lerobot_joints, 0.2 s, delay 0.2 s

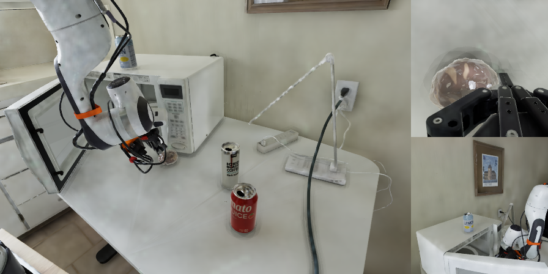R joints 25 37 -16 -131 -27 190 56, 573 130 18, 36 2 -93, 23 97 11, 0. Camera 10 -386 504, 76 42 -49, 46 -89 -5
{"j1.pos": 24.9, "j2.pos": 37.3, "j3.pos": -15.8, "j4.pos": -130.6, "j5.pos": -27.3, "j6.pos": 189.8, "j7.pos": 55.9, "grip.pos": 0}

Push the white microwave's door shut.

{"j1.pos": 21.8, "j2.pos": 35.8, "j3.pos": -15.0, "j4.pos": -132.9, "j5.pos": -29.6, "j6.pos": 191.6, "j7.pos": 54.1, "grip.pos": 0}
